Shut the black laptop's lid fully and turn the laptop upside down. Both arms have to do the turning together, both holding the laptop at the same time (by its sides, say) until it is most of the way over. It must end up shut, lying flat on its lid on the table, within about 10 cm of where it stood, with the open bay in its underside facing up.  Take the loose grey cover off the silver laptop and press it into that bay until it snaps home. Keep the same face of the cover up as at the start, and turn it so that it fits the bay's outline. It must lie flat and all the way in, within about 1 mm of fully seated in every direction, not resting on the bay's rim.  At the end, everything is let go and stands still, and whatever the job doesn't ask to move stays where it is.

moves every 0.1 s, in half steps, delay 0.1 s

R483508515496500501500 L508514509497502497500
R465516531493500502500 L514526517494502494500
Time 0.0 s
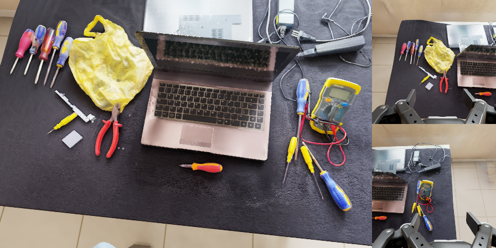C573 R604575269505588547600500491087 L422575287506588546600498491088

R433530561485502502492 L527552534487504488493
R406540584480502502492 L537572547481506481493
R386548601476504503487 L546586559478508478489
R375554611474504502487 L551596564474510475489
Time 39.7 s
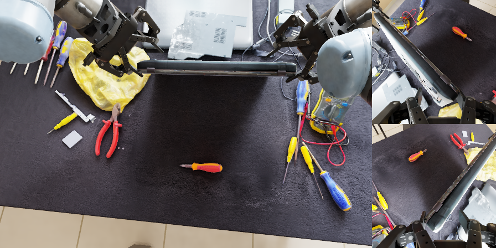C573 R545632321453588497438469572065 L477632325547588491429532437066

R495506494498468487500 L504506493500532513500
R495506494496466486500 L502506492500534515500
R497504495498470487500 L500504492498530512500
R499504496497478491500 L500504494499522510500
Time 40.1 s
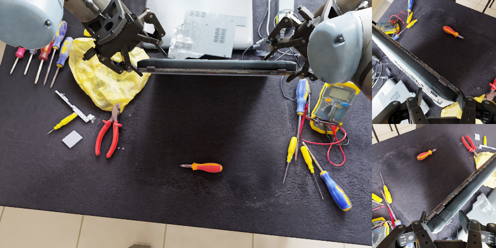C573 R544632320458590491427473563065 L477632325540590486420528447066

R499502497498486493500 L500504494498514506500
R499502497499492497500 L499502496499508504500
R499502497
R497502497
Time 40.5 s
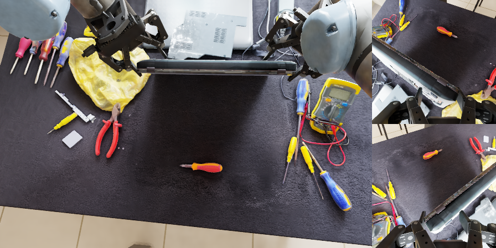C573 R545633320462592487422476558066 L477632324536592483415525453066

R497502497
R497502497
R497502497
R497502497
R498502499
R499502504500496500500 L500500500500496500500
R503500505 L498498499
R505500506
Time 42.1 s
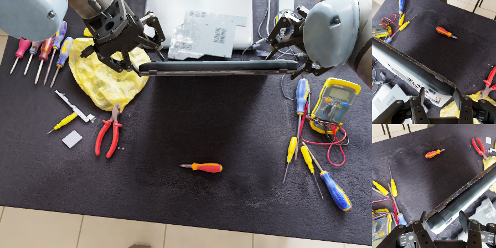C573 R546632321463592486421476556064 L476632324536592483416524452058

R503502490 L496504492501502498460
R499502491 L500504492501502496460
R499502491 L500504492503502497460
R499502491 L500504494503502499460
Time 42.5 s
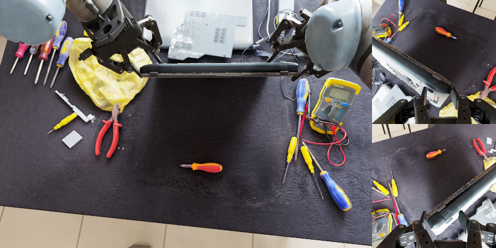C573 R547633320462592486420475555064 L476632323537591483416525452049

R499504491 L500504492
R499504491501498503490 L500504492501502498490
R499504491 L500504492
R499504491 L500504492
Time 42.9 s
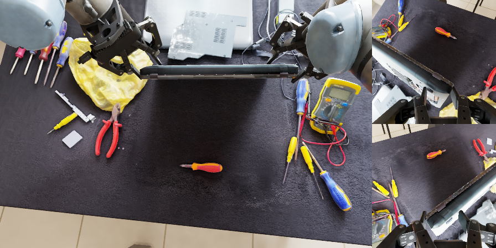C573 R547633319462591486420475555064 L476633322537591484416526453049

R498502493 L502502494
R497500495
hold
hold
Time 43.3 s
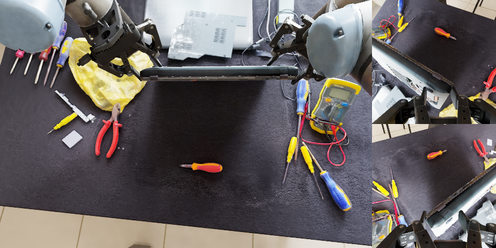C573 R547634318461591487420474555064 L476633321538591484416526453049

hold
L504498499501498498514
L508498500501496498509
L508498500501496498509
L511498499501496498519
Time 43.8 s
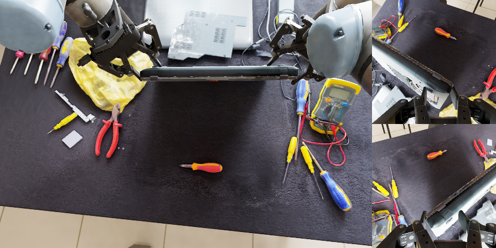C573 R547634318461591487420474555064 L476633321538591484416526452049

L513500500501498498518
R499500497500500500460 L513502500500498500508
R499500497500500500460 L515502498500500500509
R499500497500500500460 L513504500
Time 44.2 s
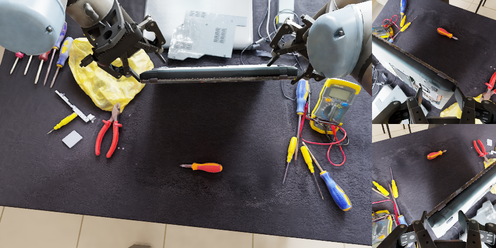C573 R547633318461591487420474555062 L477633321539591485417527451066

L511504499
L511504497
L511504497
R496500499 L512504495
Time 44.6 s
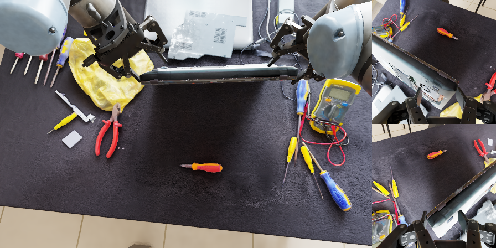C573 R547634318462591487420474555062 L477633321538591485417526451068

R496498499 L513506493
R496498499 L513506493
R494498498 L513506493
R494498498 L511504493501500498494
R492498498 L508502494501500498494
R492498498 L506500494501500498494
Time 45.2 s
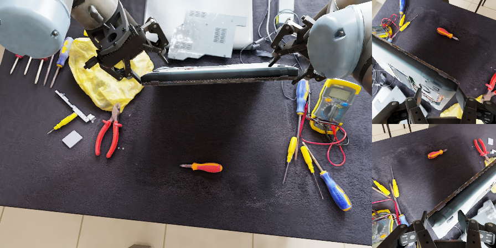C573 R547634318462592487420475555061 L478634321538591485417526451068

R492498498 L506500494501500498460
R492498498 L498498493
R492498498 L495494488499502497460
R492498498 L497496489499502497460
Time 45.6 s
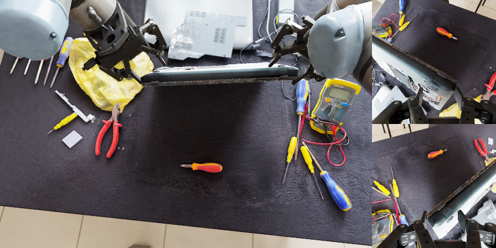C573 R547634318462592487420475555061 L477634320537592485417526451060

R492498498 L502496492499502496460
R492498498 L502492488499502496460
R490498497 L506492489499502496460
R490498497 L500492487499502496460
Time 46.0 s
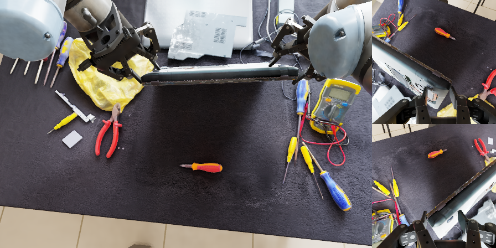C573 R548634318462592487420475555061 L475633320537592485417526451046

R492498498 L502492488499502496460
R494498498 L503494490
R494498498 L504496493
R494498498 L506496495
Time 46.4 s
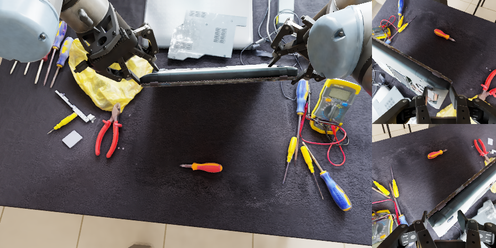C573 R547634318462591487420475555060 L475633319538591485417526451045

R494498498 L505498497
R494498498 L505498497
R494498498 L505498497
R494502492503498503490 L504502493504500499490
R493504487508498502490 L504504487508500500490
R495510477514500502490 L505512478515500500490
R493516470518500502490 L505516472519500500490
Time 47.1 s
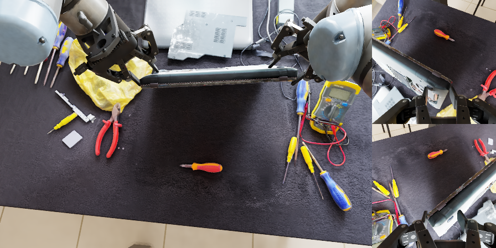C573 R547634318462592488420474554060 L475633318538591486417527451045

R493516468520500502490 L505518470519500500490
R492518466521500500490 L504520468521502498490
R492522464523500501490 L504522468521502498490
R491522462523500501490 L505524466523502499490
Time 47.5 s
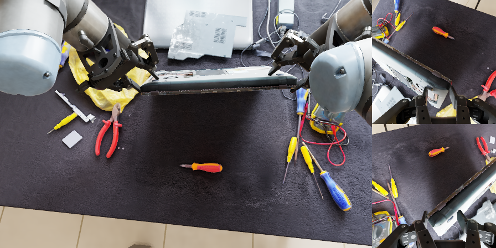C573 R547636314461592495421469552060 L474635314538592493417531454045

R492522464521500500490 L503522470521502498490
R492522464523500501490 L503524470521502498490
R491524463523500501490 L503524470521504498490
R491526462523500501490 L503526470521504498490
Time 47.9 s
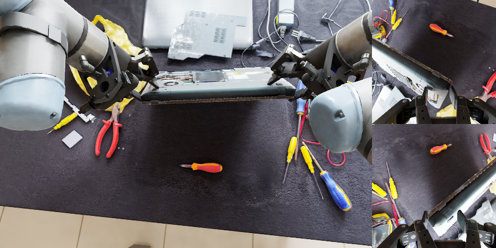C573 R547639310462592504421465550060 L474638311538593502417535457045

R491526462523502501490 L503528470523504499490
R491528463523502501490 L503528470524504497490
R491528463523502501490 L503528471524504497490
R489526467520502502490 L502526473521504498490
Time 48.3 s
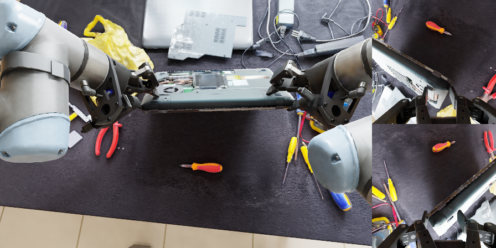C573 R547642306462591514421460547060 L474641307538592510416538462045

R491524470520500502490 L503524476520502498490
R492522472518500502490 L505522478518502497490
R492516479514500502490 L505518483513502498490
R491514481512500502490 L505516485513502498490
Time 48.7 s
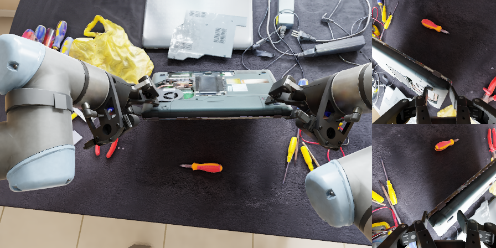C573 R546646302462590522422456544060 L474644304538591517416542466045

R491514482512500502490 L505514485513502498490
R491514482510500501490 L504514487511502497490
R490512484510500501490 L504514487511502497490
R492512485510500501490 L504512487511502497490
